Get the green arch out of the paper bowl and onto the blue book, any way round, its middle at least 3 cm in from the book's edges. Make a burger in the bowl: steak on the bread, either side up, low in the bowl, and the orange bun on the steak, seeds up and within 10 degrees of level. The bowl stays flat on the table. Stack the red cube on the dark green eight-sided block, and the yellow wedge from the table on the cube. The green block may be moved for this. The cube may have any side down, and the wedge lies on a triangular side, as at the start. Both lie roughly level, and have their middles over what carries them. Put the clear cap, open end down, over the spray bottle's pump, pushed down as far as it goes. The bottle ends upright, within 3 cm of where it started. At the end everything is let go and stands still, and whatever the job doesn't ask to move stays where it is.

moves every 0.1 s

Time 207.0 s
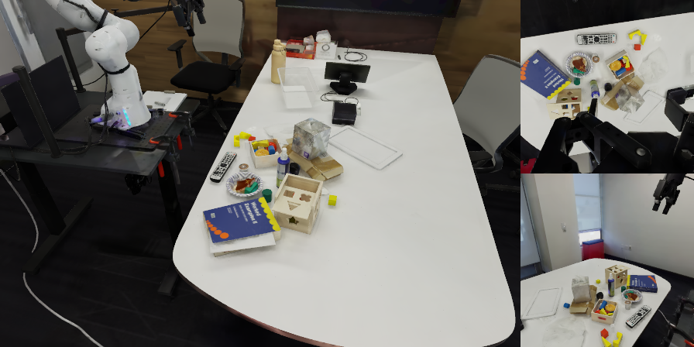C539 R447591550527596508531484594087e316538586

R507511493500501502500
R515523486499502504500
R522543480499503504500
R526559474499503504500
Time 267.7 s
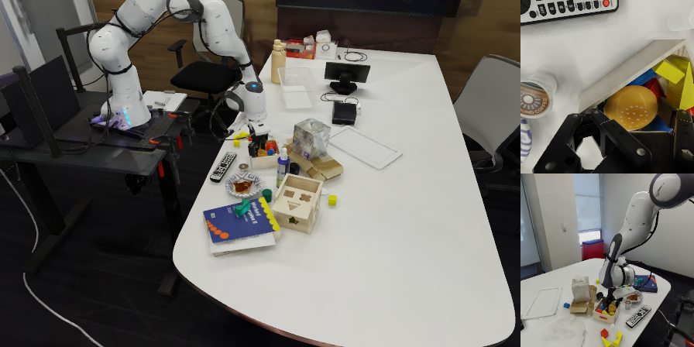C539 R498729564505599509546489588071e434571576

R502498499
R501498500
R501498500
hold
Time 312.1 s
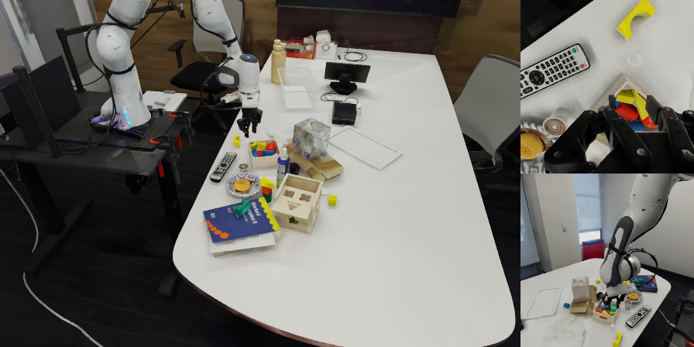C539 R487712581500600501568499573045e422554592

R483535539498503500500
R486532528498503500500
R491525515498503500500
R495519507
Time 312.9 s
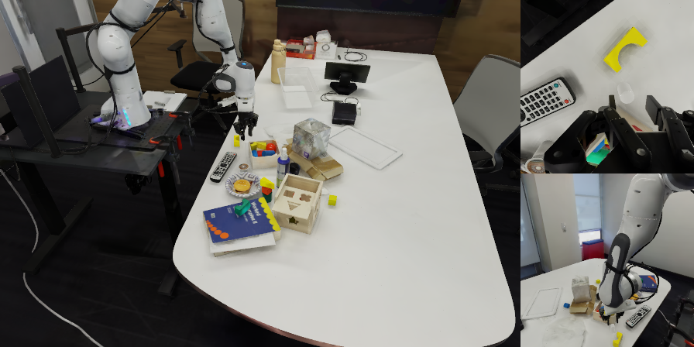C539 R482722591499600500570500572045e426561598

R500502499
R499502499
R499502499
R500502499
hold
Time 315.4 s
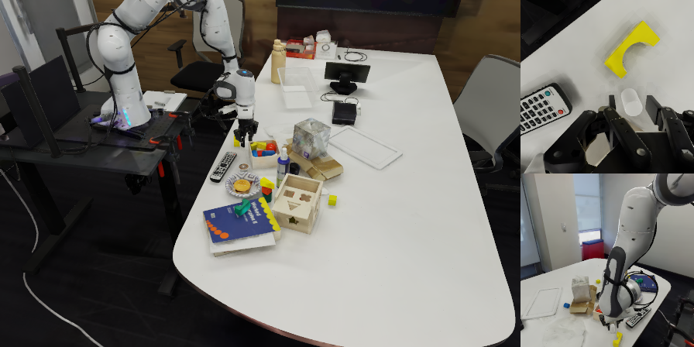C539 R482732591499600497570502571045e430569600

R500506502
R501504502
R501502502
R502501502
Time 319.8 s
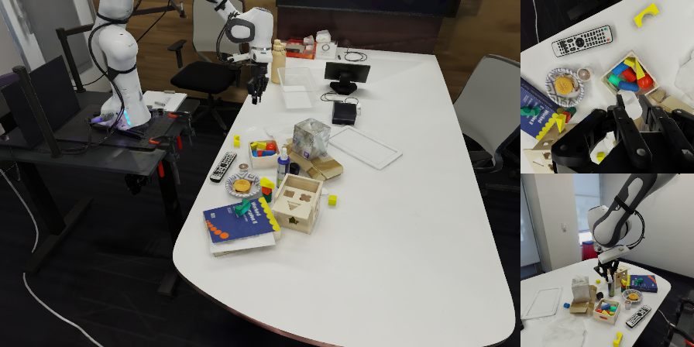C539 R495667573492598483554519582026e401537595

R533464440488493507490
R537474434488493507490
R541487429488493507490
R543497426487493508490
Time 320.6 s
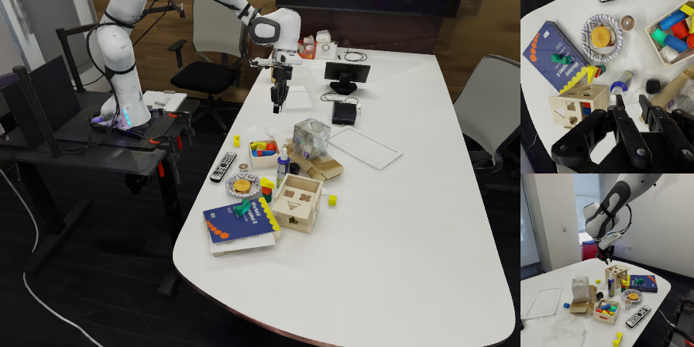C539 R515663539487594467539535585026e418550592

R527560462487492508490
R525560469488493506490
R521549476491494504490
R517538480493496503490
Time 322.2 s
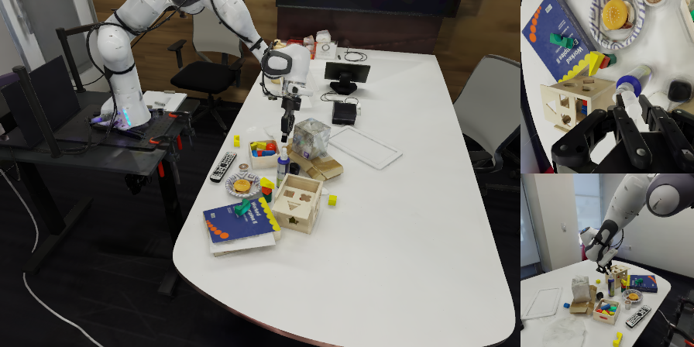C539 R522686529484588456529547583026e433570591

hold
R499498501
R499498501
R498499501
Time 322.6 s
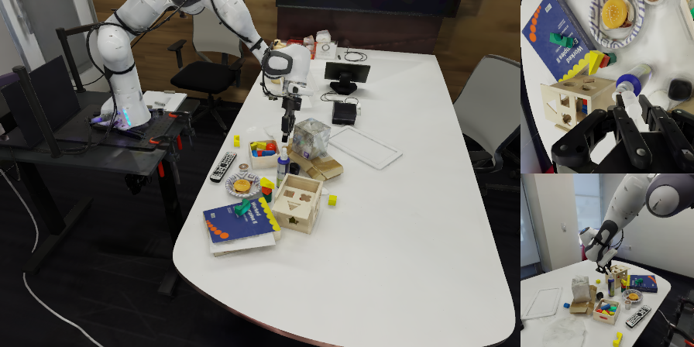C539 R522686529484588455530547583026e433570591

R498499501
R498499501
R498499501
R498499501
R498499501
R499499497
R499499494
R498500491
R497500489
R497500488
R497500488
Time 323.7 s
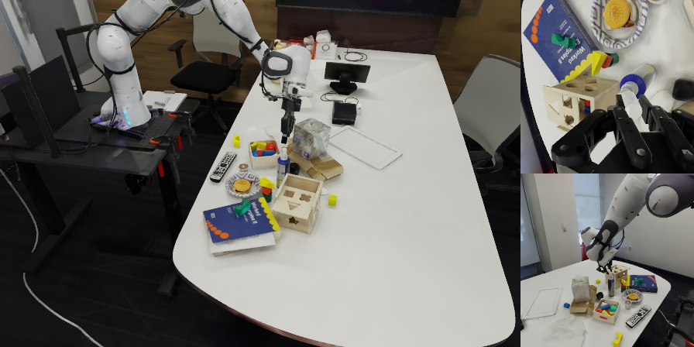C539 R522686526484588455531548582026e433570590

R497500489
R497500490
R497501492503498500490
R498502493504498499490
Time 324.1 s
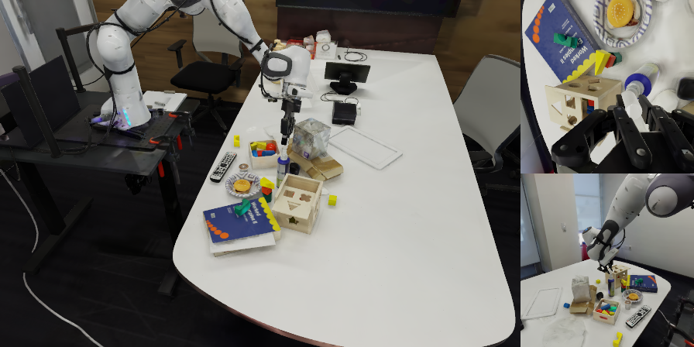C539 R522686524484588455531547582026e433570588

R498504495508498498490
R498505497512498497490
R497506500516498496490
R497505501518499495490
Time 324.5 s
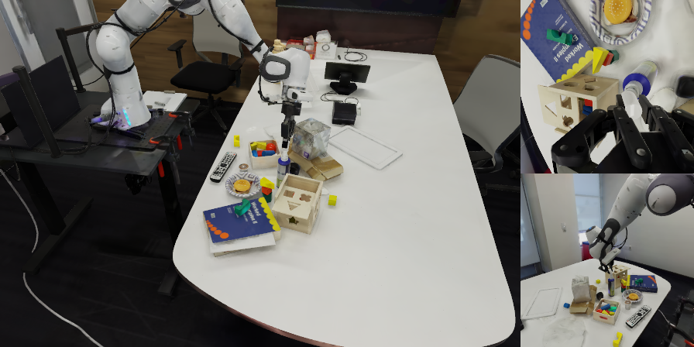C539 R522688522487592462532540586026e433569584

R496504503520499494490
R495506505522499493490
R494507506522499493490
R493509506522499492490
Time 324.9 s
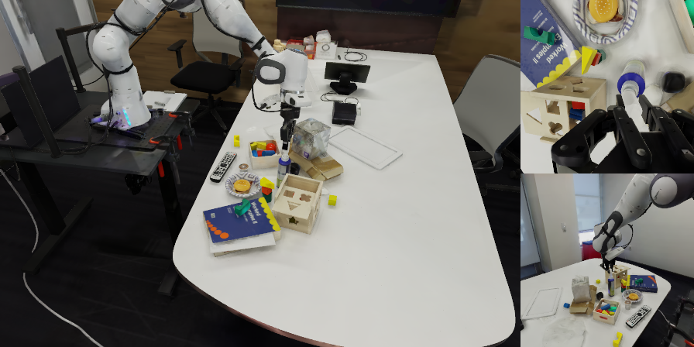C539 R523688521493598480534521592026e432566575

R493509506521499493490
R493510506520499493490
R494510506514498495490
R495509506509498496490
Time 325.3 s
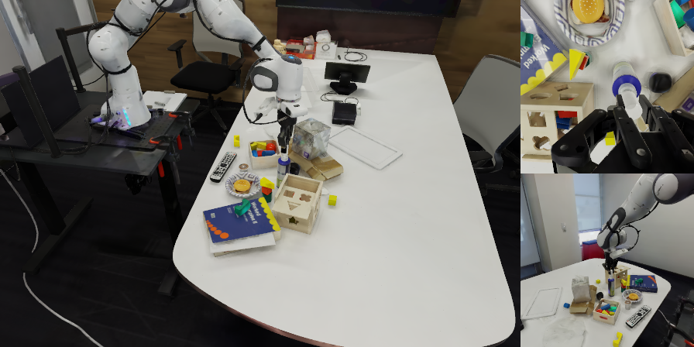C539 R521691520498600496535505594026e430565567

R496509507505499498490
R496509509504499498490
R496510508503499498490
R495511505503499499490
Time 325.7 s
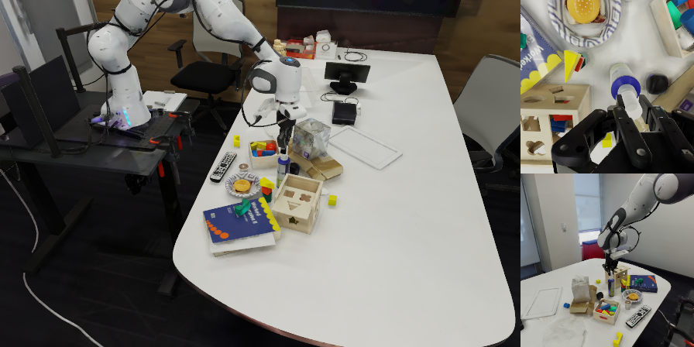C539 R521693522499600498534502594026e430565566

R495509503
R496507502
R497506501
R497506501
R497506501
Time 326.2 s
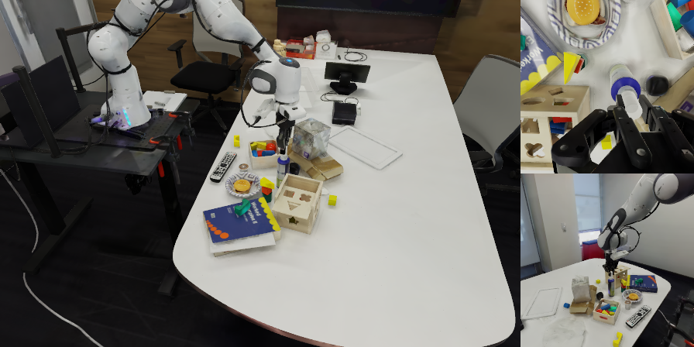C539 R521693522498600498534502594026e430565566

R497506501
R498506501
R498505501
R498504501
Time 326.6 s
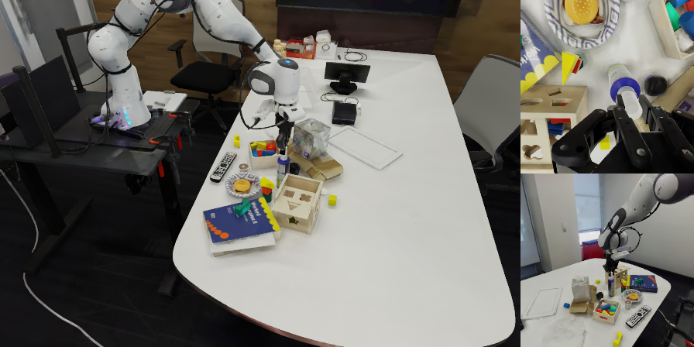C539 R521694522500600500534500594026e430565566

R498504501
R497504501
R497504501
R497504501
R497504501
R497504501
R497504501
R497504501
R497503501500500500530
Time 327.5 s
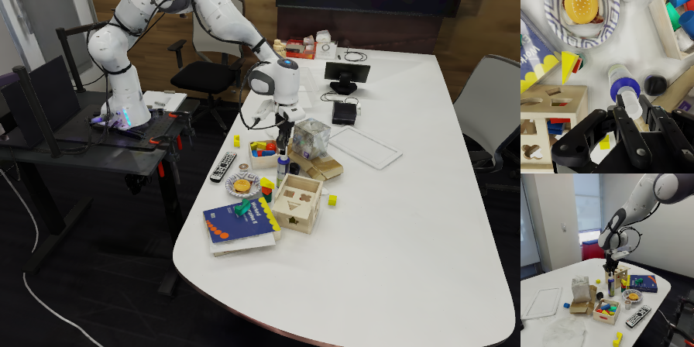C539 R521694522500600500534500594026e430565566

R498501501500500500530
R498500502500500500530
R501497501499500500522
R504476500499500499513
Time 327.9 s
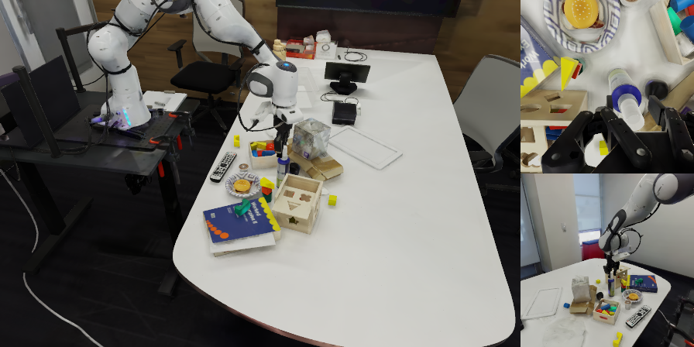C539 R519696523499600501534500594053e430565566

R505458499
R500439501
R491424503
R477419508
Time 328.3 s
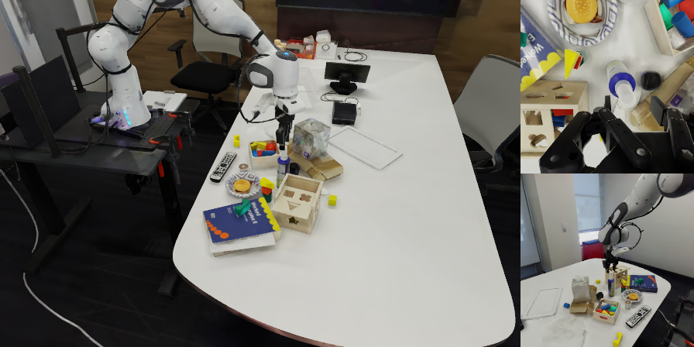C539 R521684523502600500534499594056e426559567

R466420512
R462430513499500503500
R462440513499501503500
R471459510499502503500
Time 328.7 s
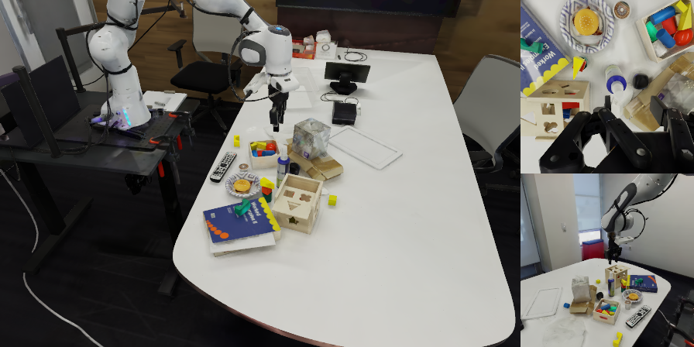C539 R514667525502600501532498595056e417548570

R479473506499502503500
R485484503499502503500
R490488500498502503500
R492489499498502503500
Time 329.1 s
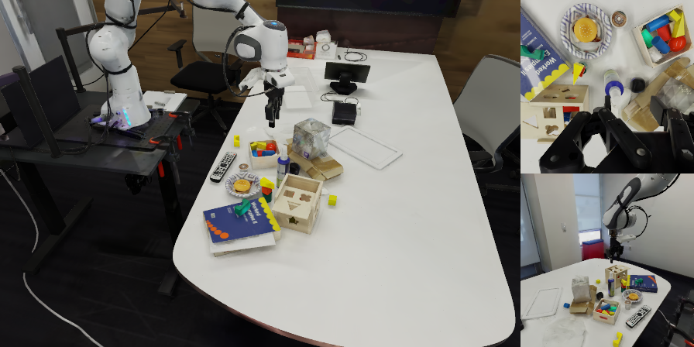C539 R511665527502600502533498595056e413544570

R494487498498501503500
R496487499498501502500
R498489500
R499493500
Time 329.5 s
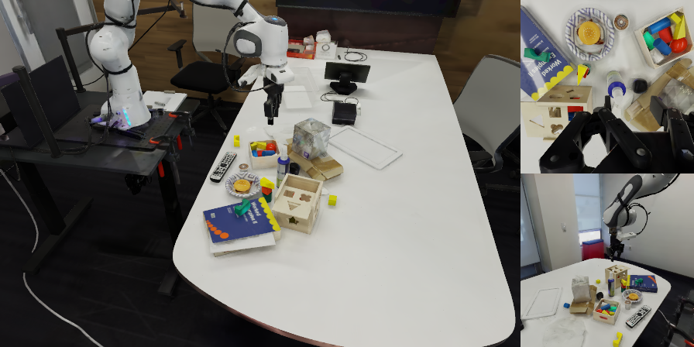C539 R510662526500600500533500594056e412543571

hold
R499502499
R500503499
R500503500
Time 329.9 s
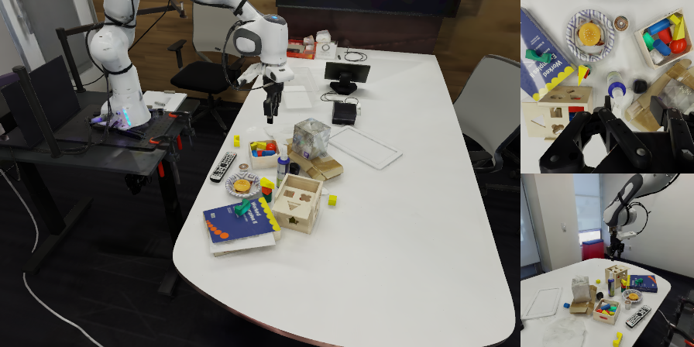C539 R509661527500600500534500594056e411543571

R501502499
R502502499
R502502499
R502502499
R502502499
R502502499
R502502499
R502501499
R502501499
R503500499
R503500499
R503500499
R503500499
R503500499
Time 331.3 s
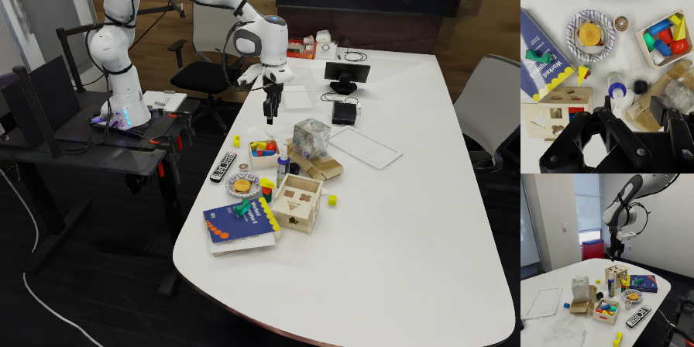C539 R509662526499600500534500594056e412543571

R502500500
hold
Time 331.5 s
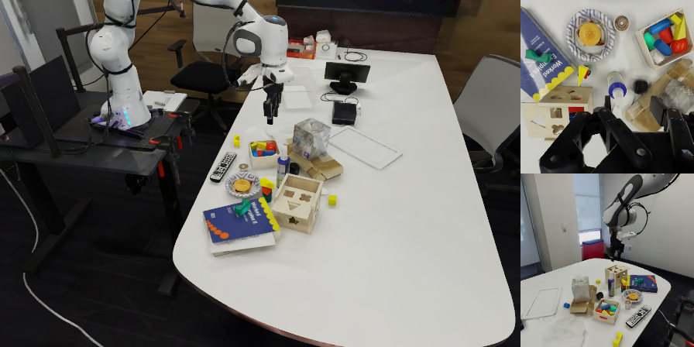C539 R509662526500600500534501594056e412543571

done
